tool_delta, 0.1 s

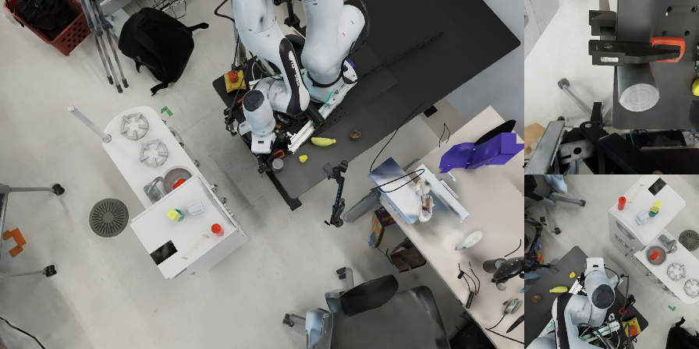R 41 1401 366, 22 93 -29, 81 -1 59, 82. Camera 2027, -1 98 21, 100 1 0

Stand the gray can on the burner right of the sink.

R500499510500500499501
